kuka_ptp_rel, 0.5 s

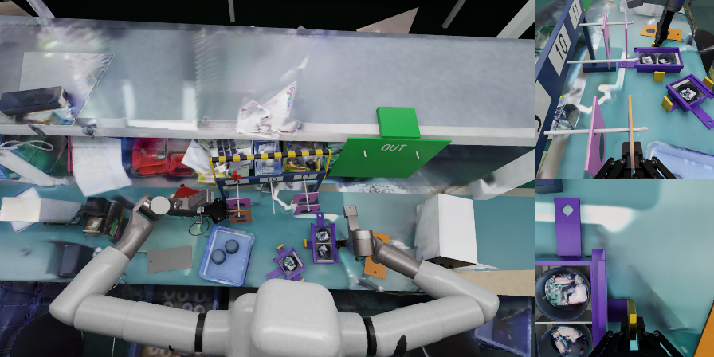R joints 70 76 -100 -126 130 31 -60, 297 -274 43, 17 0 -99, 3 -100 1, 8. L joints -86 81 103 -105 -58 -1 -55, 370 177 215, 9 -86 -50, -99 -10 0, 4. Camera 77 54 1222, 39 -1 -92, 2 -100 2

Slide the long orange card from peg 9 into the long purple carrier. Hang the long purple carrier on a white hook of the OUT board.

R: PTP_REL {A1 1.60, A2 16.42, A3 1.45, A4 -2.57, A5 -24.84, A6 4.45, A7 26.74}
R: GRIP(0.0)
L: PTP_REL {A1 -0.38, A2 7.33, A3 0.01, A4 -10.33, A5 0.77, A6 2.85, A7 2.45}
L: GRIP(0.0)
